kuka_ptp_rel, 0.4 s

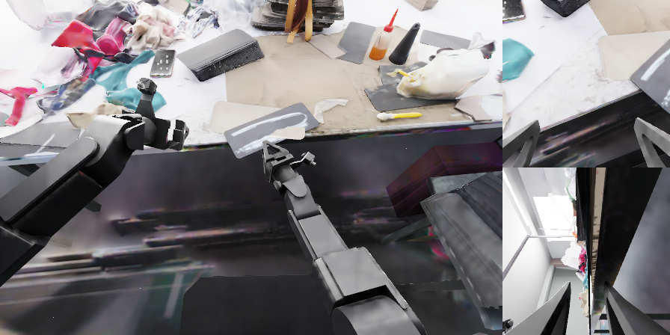R joints -8 -5 11 -57 -86 24 11, 604 -28 11, 91 42 0, 0 0 -100, 34. L joints 23 -41 -41 101 45 21 -47, 597 228 116, 68 -20 -70, -28 -96 0, 99. Torso joints 62. Base. Camera 221 22 553, 50 -1 -86, -2 -100 0

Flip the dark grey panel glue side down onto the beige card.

R: PTP_REL {A1 -0.52, A2 0.00, A3 0.03, A4 0.72, A5 -0.18, A6 0.18, A7 -0.08}
R: GRIP(34.3)
L: GRIP(99.6)
